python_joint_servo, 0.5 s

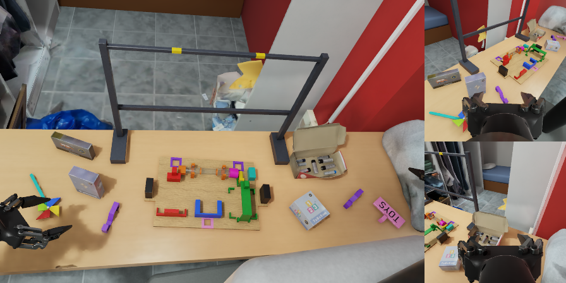R joints 43 -54 -65 124 56 -33 -52, 302 -441 264, 75 34 -56, 41 -91 -1, 89. L joints 149 -25 -106 -100 -49 8 68, 298 429 177, 39 -66 -64, -80 -59 11, 89. Camera 15 232 873, 53 -20 -83, -16 -98 14
right.servo_j([0.746, -0.936, -1.140, 2.159, 0.978, -0.567, -0.909])
right.gripper.move(0.089)
left.servo_j([2.600, -0.434, -1.857, -1.747, -0.862, 0.132, 1.192])
left.gripper.move(0.089)

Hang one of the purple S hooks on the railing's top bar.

left.servo_j([2.714, -0.025, -1.797, -1.568, -0.628, -0.302, 1.266])
